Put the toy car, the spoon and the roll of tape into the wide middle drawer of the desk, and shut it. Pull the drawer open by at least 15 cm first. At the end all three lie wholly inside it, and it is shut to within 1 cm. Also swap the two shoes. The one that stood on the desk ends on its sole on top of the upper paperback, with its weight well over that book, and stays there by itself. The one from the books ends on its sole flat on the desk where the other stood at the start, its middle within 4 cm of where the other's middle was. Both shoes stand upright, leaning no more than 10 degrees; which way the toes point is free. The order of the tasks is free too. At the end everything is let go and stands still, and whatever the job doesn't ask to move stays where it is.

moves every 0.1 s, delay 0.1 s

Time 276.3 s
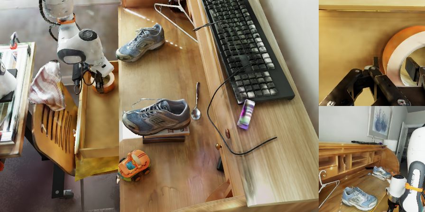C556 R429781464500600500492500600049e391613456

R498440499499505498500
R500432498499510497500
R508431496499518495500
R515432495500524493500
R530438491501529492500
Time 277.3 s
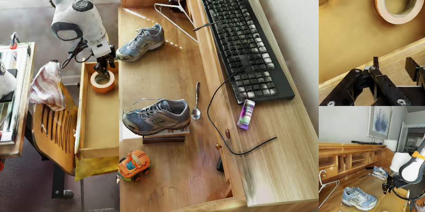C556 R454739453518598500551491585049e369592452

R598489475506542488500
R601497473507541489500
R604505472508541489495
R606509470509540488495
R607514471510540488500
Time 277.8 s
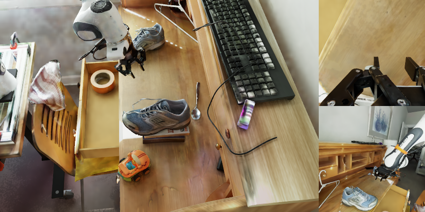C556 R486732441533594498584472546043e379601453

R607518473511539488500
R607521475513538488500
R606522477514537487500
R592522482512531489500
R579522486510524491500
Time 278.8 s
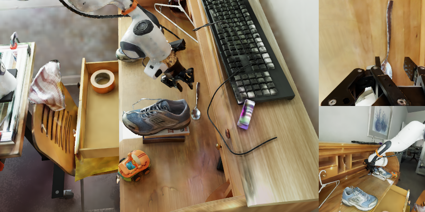C556 R527736428547588495587452490043e400626453

R509509503
R507509501
R505508500
R503504499
hold
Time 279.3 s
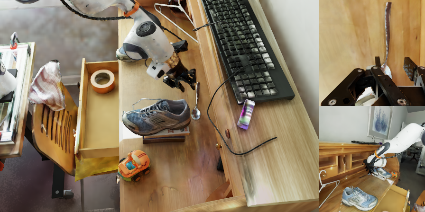C556 R529739428548588495587452489043e401628453

R500498501
R499497501
R498498501
R497499500
R497499500
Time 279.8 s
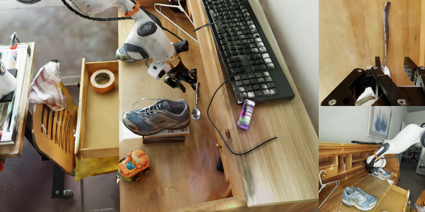C556 R530739429548588494587452489043e401630454

R497499500
R497499500
R497499500
R497499500
R505509497500500500483
R513519495500501500483
R522534494500501500485
R532548493
R531544494
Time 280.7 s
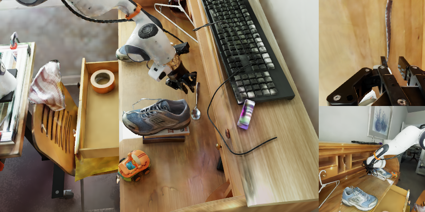C556 R532746427547588493587453488026e403635453

R528536496
R522525498
R519515500
R516510501
R514509500
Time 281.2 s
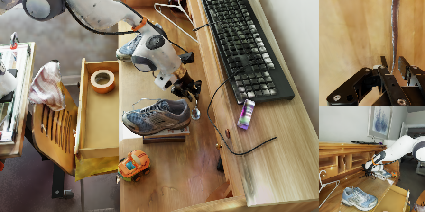C556 R537753426548588493587452488026e407645452

R511508499
R509508499
R508507499
R507506499
R507506499
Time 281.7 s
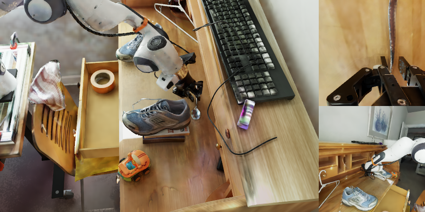C556 R538754427548588493587452488026e407647451

R506506499
R505506498
R504505499
R502504500
R500504501
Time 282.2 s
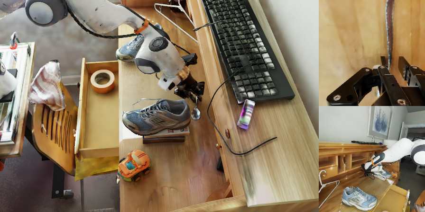C556 R540754426548587493587451488026e408649451

R499504501
R498504502
R498504502
R498504502
R498504501
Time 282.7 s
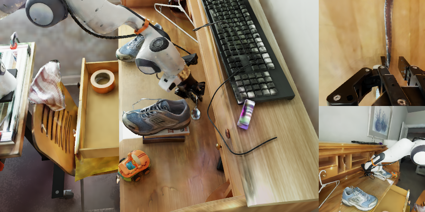C556 R540754426548587493587451488026e408649450

R498504501
R498504501
R497504501
R497504501500500501474
R497504501500500501474
R498503501500500500476
R499501500500500500486
R499499500500500500493
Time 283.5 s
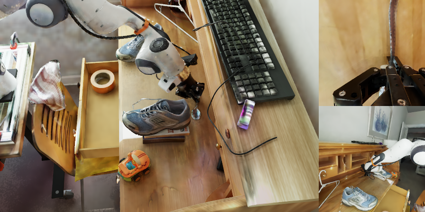C556 R540755426548588494587452488007e408649450

R499499500500500500493
R499499500500500500493
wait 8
R497493501
R494486502499499500493
R486475512497495500493
R479465523494490500493
R463451536492484504493
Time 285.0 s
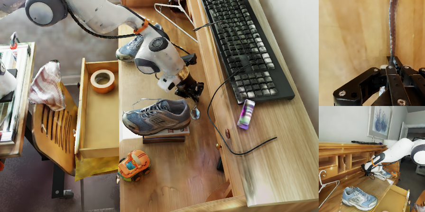C556 R538754428548588493587452492007e406644452

R447441543490479507493
R428438538489476511493
R413439528489475514493
R399448514490474516493
R391454503491473517493
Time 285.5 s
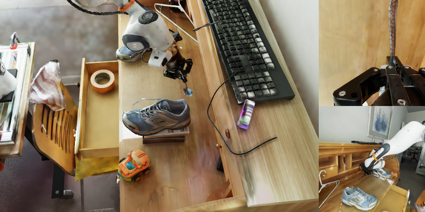C556 R517736445538592494590465527007e394620459

R386463495493473516493
R385469491494472516493
R385477489496477516493
R387483487498482515493
R390490485501489514493
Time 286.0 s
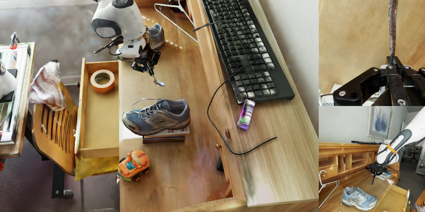C556 R482732444521598495583485553007e378600456

R394496484503494513493
R398503482504497513493
R403508481504499512493
R419515484503499510493
R434519487503499507493
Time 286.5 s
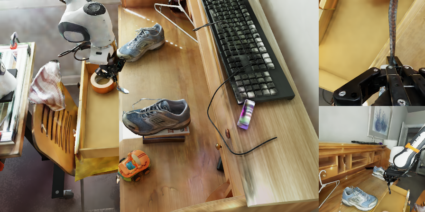C556 R442739438501600498582501557007e365590449

R458525491502500503493
R477529492
R494534494502501498493
R504539493
R510543492
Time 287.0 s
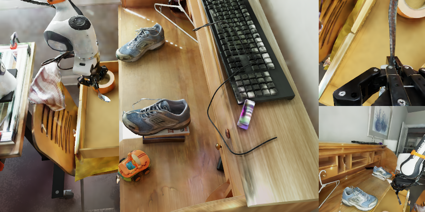C556 R430752438498600501582501558007e370593449

R513546492
R516547492
R517548492
R517548492
R517548492499501497493
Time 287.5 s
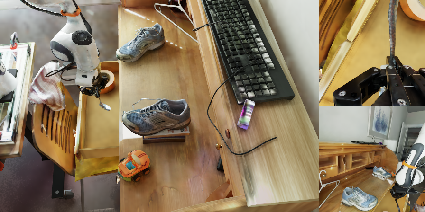C556 R429767438497600500581502558007e382602450

R515546492499501497493
R513545492499501497493
R512537492
R511529491
R512517491500502498493
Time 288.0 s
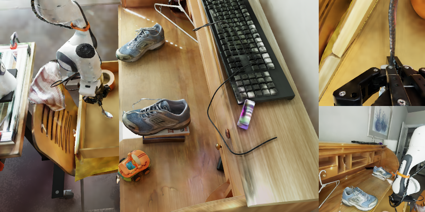C556 R428783439498600500581502559007e394614446

R513508491500502498493
R514502491500502497493
R514499492499502497493
R512498492499501497493
R511499491499501497493
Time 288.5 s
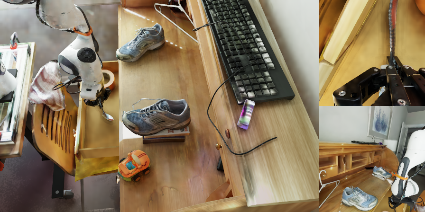C556 R430784438499600501582501558007e396617445

R509499492
R506500494
R503501497
hold
hold
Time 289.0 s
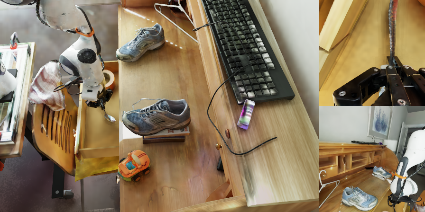C556 R432784436500600500582500557007e396617444

hold
hold
hold
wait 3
R500499500500500500530
R500499500500500500530
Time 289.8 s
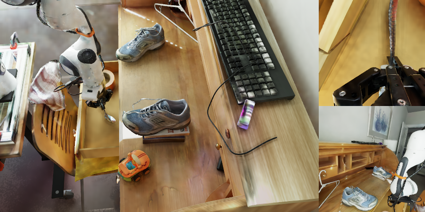C556 R432784436500600500582500557012e396618444

R500499500500500500529
R500499500500500501520
R500499500500500501510
hold
hold
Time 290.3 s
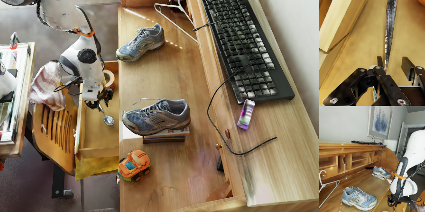C556 R432784436501600500582500558037e396618444

hold
hold
hold
hold
hold
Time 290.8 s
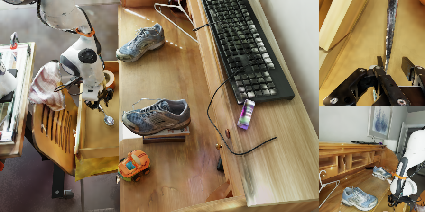C556 R432784436500600500582500558037e396618445

hold
R496487500
R493476500
R492460500
R492447501
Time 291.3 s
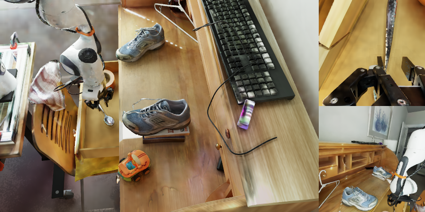C556 R432780436499600500582501558037e391612447

R493434500500495499505
R493425500500490499505
R496420491500481500512
R498420482501474500507
R505424465501469500515
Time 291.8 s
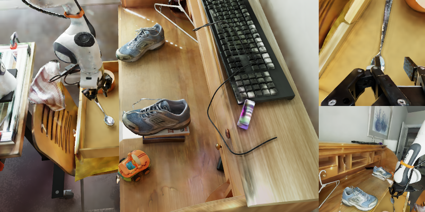C556 R435757433500600499572501570050e377598449

R511429451501464500509
R519438436501461500517
R526446428501458500509
R534456420500457500517
R540464416499456499509
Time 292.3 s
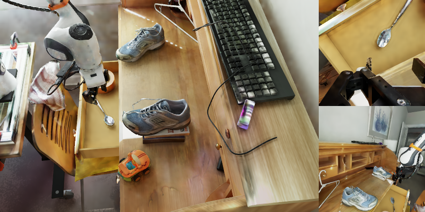C556 R442732409500600502528498596073e363588438

R544475412498455500517
R546485411497455500510
R549498409497455501509
R552510410497455501500
R554519412498456501500
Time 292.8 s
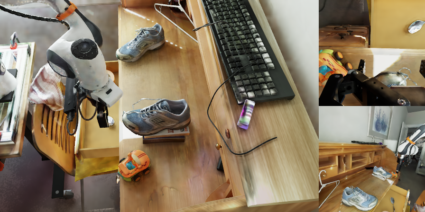C556 R455722376502600501474500597087e370593429

R555525412498456502500
R549526425499463502500
R544524437500469501500
R533521460500480500500
R523516478500488500500
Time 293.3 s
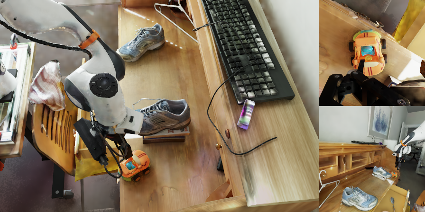C556 R466726354500600500440500580087e382604420

R515513491500493500500
R511510496501496499500
R508509496501497499500
R506509495
R504509494
